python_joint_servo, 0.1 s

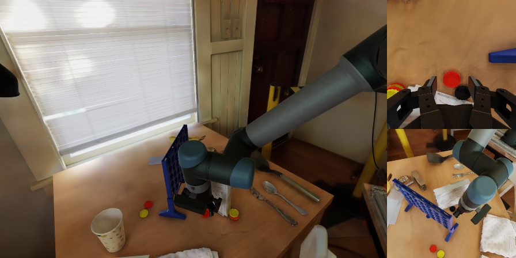R joints -176 -54 98 -134 -102 -89, 629 123 34, 2 -20 -98, 100 5 0, 48. Camera 424 532 591, 42 -78 -46, -89 -45 -6
arm.servo_j([-3.079, -0.941, 1.703, -2.334, -1.780, -1.560])
arm.gripper.move(0.048)

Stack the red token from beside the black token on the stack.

arm.servo_j([-3.083, -0.924, 1.710, -2.356, -1.780, -1.563])
